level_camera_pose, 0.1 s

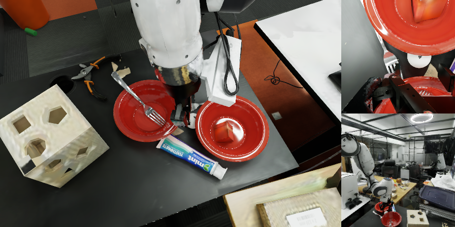R 39 474 246, 17 99 -2, -23 2 -97, 58. Camera 534, -1 89 45, 100 1 0
R510618311517599498477502403058

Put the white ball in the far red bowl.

R512626309517599497477501403058
